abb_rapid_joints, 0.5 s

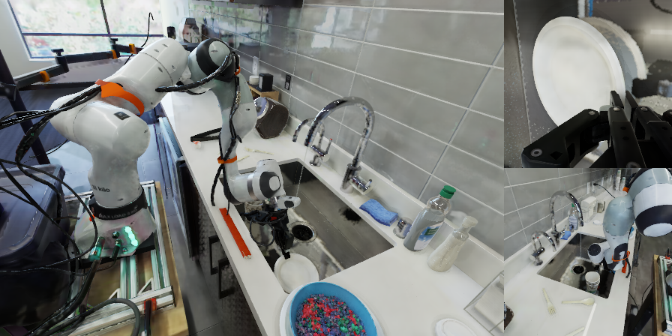R joints 38 64 -37 -126 -23 174 37, 475 -140 29, 3 -59 -81, -2 81 -59, 8. Camera 105 -601 774, 35 76 -55, 92 -39 5
MoveAbsJ [38.1,63.5,-37.3,-125.7,-22.7,173.9,37.0], vmax, fine, tool0;
g_MoveTo 7.9;

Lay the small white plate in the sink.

MoveAbsJ [36.7,62.8,-36.1,-125.9,-22.7,174.3,36.1], vmax, fine, tool0;
g_MoveTo 26.4;
